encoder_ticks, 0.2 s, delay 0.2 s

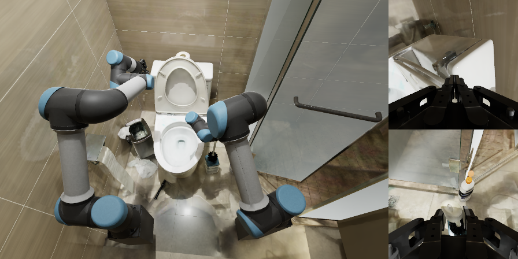R joints -158 -42 106 -141 -122 -246, 501 -147 488, 2 -56 -83, -100 -3 -1, 25. L joints -190 -50 81 -156 -107 -76, 829 274 768, 50 -38 -78, 70 -36 62, 2. Camera -186 43 1641, 55 -4 -84, -6 -100 0
247,1565,3254,443,661,-756,25,-109,1482,2965,270,836,1187,2

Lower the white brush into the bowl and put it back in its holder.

246,1618,3240,406,661,-752,0,-107,1498,2989,203,841,1218,2
